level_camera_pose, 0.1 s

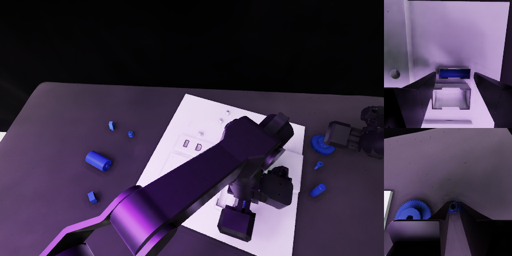R 438 511 312, 19 82 53, 94 0 -34, 14. L 119 503 151, 19 98 -8, -35 -1 -94, 60. Camera 540, 0 82 58, 100 0 0
R609628328519582553594500466014 L530626288519598492465499406060

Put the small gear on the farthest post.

R610625328519582554594500466010 L528623288521598494469501405060
